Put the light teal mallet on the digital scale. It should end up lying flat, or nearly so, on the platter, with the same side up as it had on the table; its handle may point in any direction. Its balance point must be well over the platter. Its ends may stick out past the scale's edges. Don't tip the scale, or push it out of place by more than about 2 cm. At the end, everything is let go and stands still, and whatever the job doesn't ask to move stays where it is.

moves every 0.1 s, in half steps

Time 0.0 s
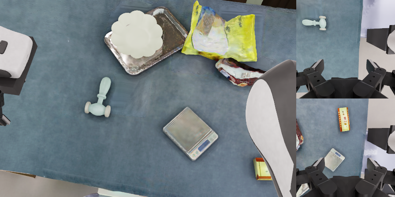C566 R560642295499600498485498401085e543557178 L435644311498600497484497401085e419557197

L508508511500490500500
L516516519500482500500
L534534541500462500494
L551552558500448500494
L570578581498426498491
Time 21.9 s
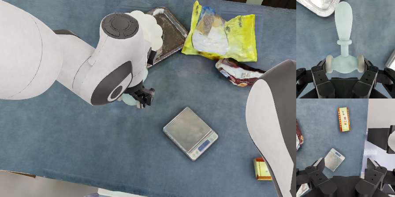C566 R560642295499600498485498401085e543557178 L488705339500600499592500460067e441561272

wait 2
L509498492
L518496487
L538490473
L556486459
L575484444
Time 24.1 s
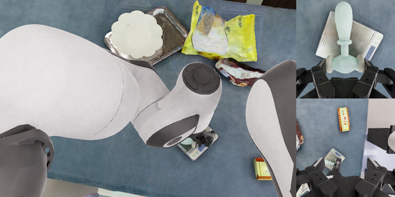C566 R560642295499600498485498401085e543557178 L525709312501600497591498460067e456565269

L498502511506498501490
L496500509506498501490
L496500509507498503490
L495502505
hold
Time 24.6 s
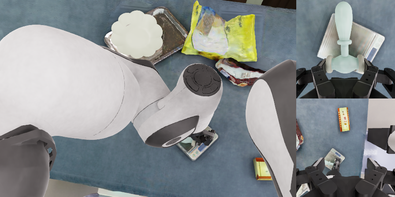C566 R560642295499600498485498401085e543557178 L525710313500600500592500460067e456565269

hold
hold
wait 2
L498504500
L500506498
L500508498
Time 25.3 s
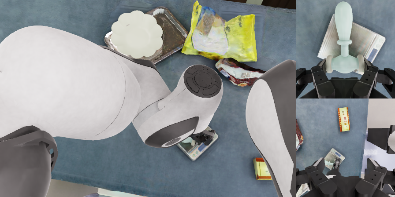C566 R560642295499600498485498401085e543557178 L525710313500600500592500460067e457565269

L500508498
L500506498498500498518
L500506500498500498518
L500500500498500500518
L500496500498500500512
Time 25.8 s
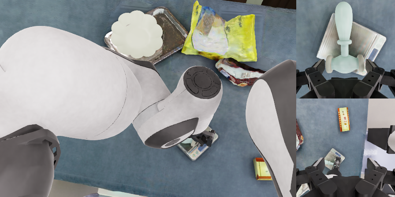C566 R560642295499600498485498401085e543557178 L525711313500600500592500460083e457565269

L500480500
L500464500
L498432500
L497404496
L493386493
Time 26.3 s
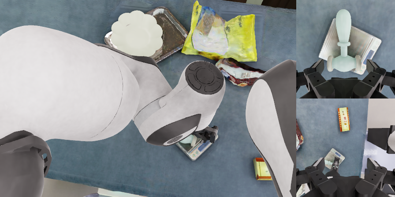C566 R560642295499600498485498401085e543557178 L526705314501600502592500462085e455563266

L490378490
L486394488
L485412486494504501500
L483440485494504501500
L483460483492504501500
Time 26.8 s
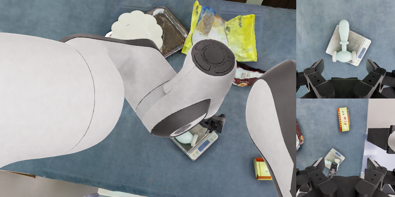C566 R560642295499600498485498401085e543557178 L527689315501600503593500462085e449557258

L482478481492504501500
L484486481492504501500
L484490481492504501500
L484490481492504501500
L484490481492504501500
L484488481492504501500
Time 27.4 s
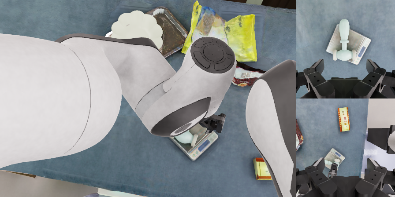C566 R560642295499600498485498401085e543557178 L526688315501600502593499462085e449557257

L487488484494504503500
L490490490
L495492495
L497498496
hold
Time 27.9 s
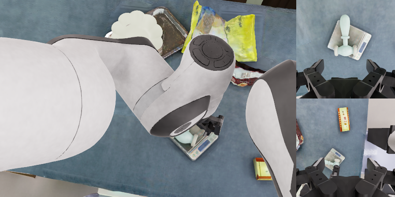C566 R560642295499600498485498401085e543557178 L524687313500600500592500461085e447556256

hold
hold
L503502504
L503502504
L503502504
L503502504
L503502504
L503502504
L505502503
L505502503
L505502503
L505502503
L505502503
L504502501
L502502502
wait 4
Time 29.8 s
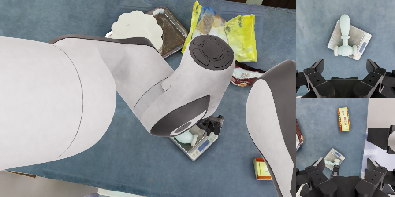C566 R560642295499600498485498401085e543557178 L524687313500600500592500461085e447556256

hold
hold
hold
hold
hold
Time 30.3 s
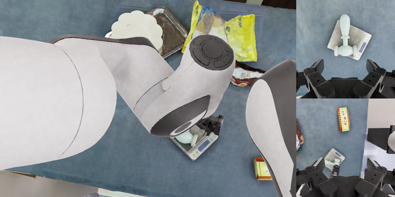C566 R560642295499600498485498401085e543557178 L524687313500600500592500461085e447556256

done
